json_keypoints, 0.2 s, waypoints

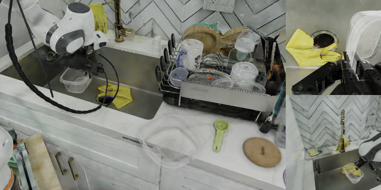R 404 376 -34, 6 29 -96, -72 68 16, 12. Camera 166 -468 562, 40 65 -64, 85 -52 0
{"arm": {"points": [397.2, 342.2, 80.9, 415.6, 365.7, -36.4, 393.0, 387.1, -31.4]}}

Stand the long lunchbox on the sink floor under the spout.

{"arm": {"points": [417.7, 380.5, 47.4, 431.1, 410.8, -68.4, 416.2, 423.7, -65.0]}}
